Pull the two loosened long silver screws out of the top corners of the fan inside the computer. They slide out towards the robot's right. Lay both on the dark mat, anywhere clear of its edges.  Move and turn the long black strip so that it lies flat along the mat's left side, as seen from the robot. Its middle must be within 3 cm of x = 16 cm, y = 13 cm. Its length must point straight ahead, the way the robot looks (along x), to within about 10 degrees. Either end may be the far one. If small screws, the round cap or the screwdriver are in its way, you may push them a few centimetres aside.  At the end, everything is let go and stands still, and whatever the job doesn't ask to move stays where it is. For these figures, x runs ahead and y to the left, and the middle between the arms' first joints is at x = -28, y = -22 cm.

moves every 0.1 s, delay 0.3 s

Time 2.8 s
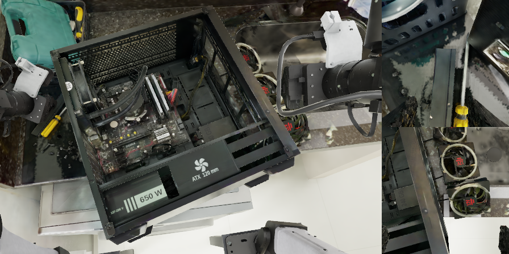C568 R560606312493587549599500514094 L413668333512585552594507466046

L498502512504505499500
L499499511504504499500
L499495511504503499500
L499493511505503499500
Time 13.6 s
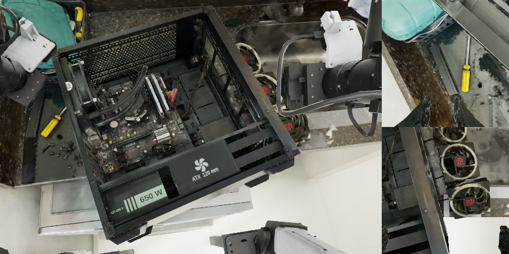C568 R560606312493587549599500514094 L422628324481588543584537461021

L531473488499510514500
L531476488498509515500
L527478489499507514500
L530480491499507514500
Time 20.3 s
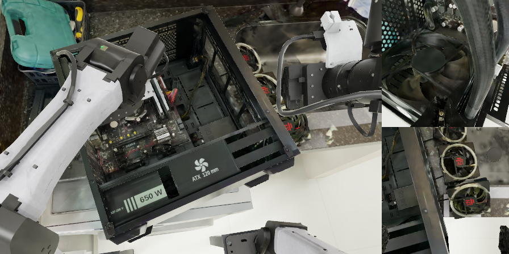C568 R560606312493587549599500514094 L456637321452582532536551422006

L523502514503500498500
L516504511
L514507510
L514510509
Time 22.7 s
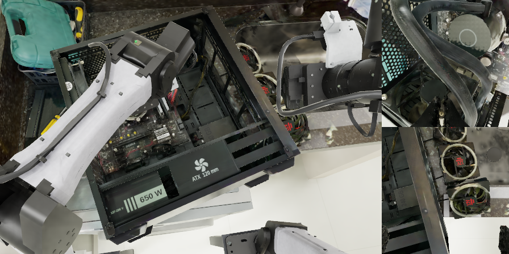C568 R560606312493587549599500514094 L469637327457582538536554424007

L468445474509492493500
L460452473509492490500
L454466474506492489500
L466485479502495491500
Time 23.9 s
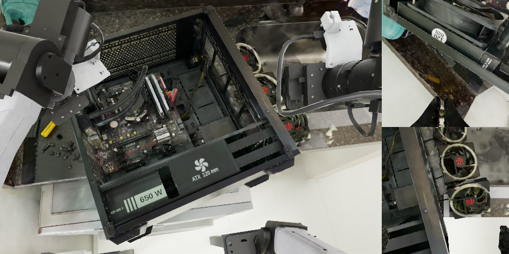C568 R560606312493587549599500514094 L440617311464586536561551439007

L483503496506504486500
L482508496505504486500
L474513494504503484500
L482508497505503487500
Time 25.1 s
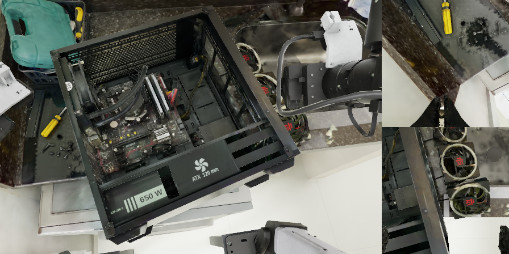C568 R560606313493587549599500514094 L413630298485596524580526447007

L499536507498502495500
L501538507498502496500
L502547504495502496500
L502540504496502496500
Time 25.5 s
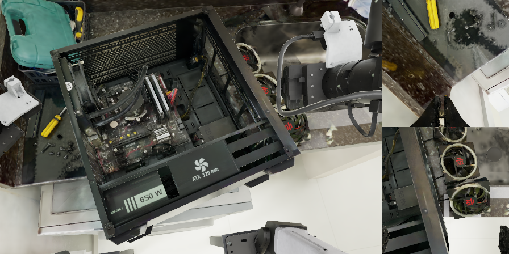C568 R560606313493587549599500514094 L412642297489598515581518445007

L501539504496501497500
L501540504496501498500
L502544502495500498500
L502545502495500497500
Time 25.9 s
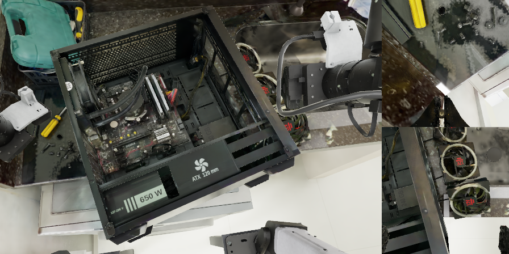C568 R560606313493587549599500514094 L412653297493600507582510443007

L502540503497500498500
L502535504498500498500
L503525503
L503522503
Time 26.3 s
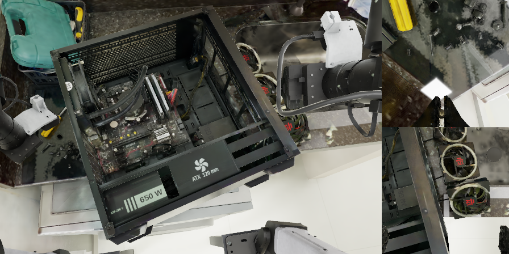C568 R560606313493587549599500514094 L412665297494600499582504443007

L504520502500500498500
L504521501
L505521499
L505519499499500497500
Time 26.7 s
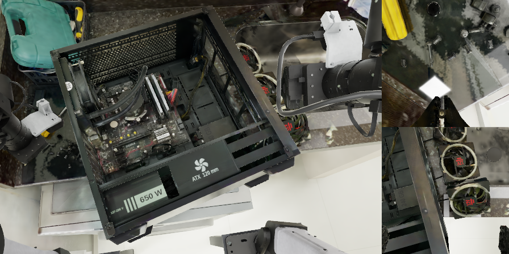C568 R560606313493587549599500514094 L411672298493600496582503443007

L505517499
L505518499
L505517499500501498500
L505514499
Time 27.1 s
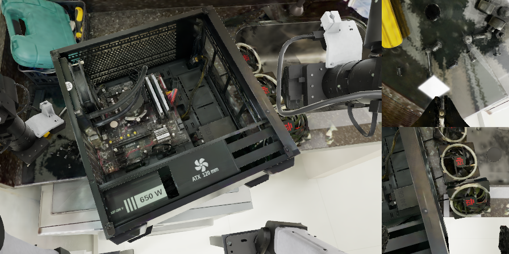C568 R560606313493587549599500514094 L411676298494600494582502443007

L505512498
L505510497
L505509497
L506509496500500497500
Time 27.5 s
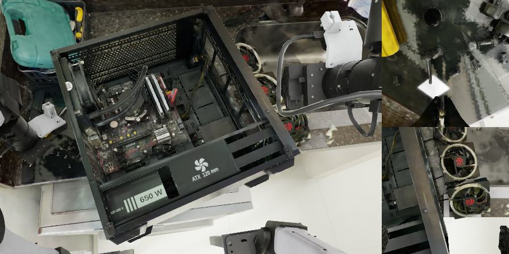C568 R560606313493587549599500514094 L411678299493600494582502443007

L505507497500500497500
L504504499
L502502501
L502501501
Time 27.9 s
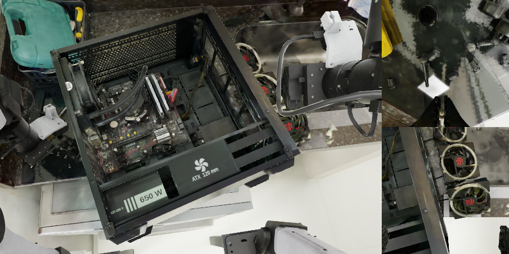C568 R560606313493587549599500514094 L411679298493600493582501443007

L503501500
L502500500
hold
hold
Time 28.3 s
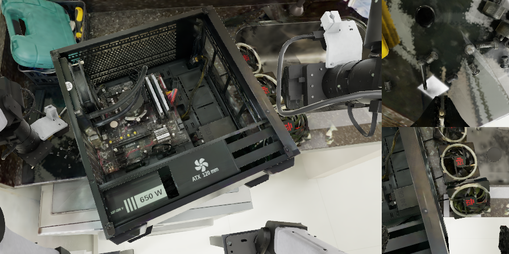C568 R560606313493587549599500514094 L412680298494600493582501443007

hold
hold
hold
L500499499499500500514
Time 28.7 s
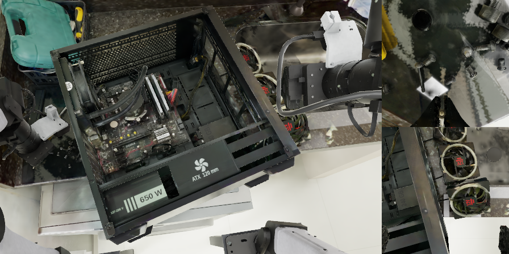C568 R560606313493587549599500514094 L412680298495600494582501443007

L500499500499500500514
L500499499499500500509
hold
hold
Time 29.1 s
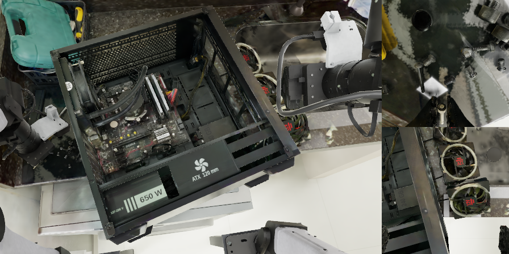C568 R560606313493587549599500514094 L412680298495600494582500443019

hold
L499486501501500500500
L499474502503500500500
L499453506508501501500
L500435509514501502500
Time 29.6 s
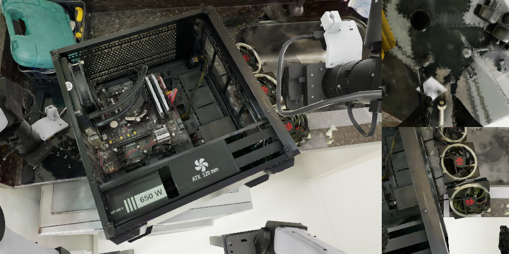C568 R560606313493587549599500514094 L412680298495600493582500443020

L500420512519502503500
L500416513521502503500
L501419511520503502500
L502422510519503502500
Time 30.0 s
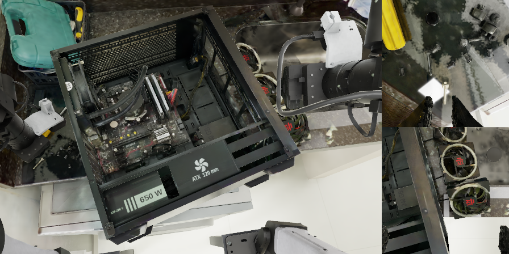C568 R560606313493587549599500514094 L412670300494600500582504443020

L507424513518504504500
L512424517518505507500
L523431525516507511500
L533438532513508515500
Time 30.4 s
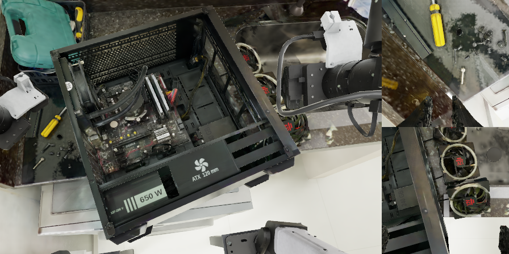C568 R560606313493587549599500514094 L412646305491598520581519444020

L534454532509506518500
L528469530506502518500
L521484528502499519500
L509491520502497515500
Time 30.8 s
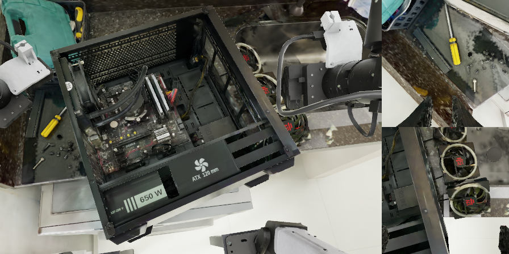C568 R560606313493587549599500514094 L424623315486592537569536438020

L510490521503497516500
L513488523503498517500
L521488531503500519500
L515491524503499514500
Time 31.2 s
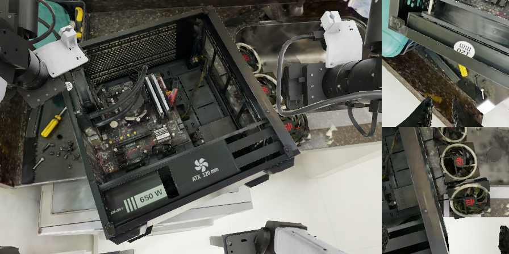C568 R560606313493587549599500514094 L433622321477590536561542433020

L513494522503499515500
L513492522503499516500
L518491527503500518500
L516493523503500515500
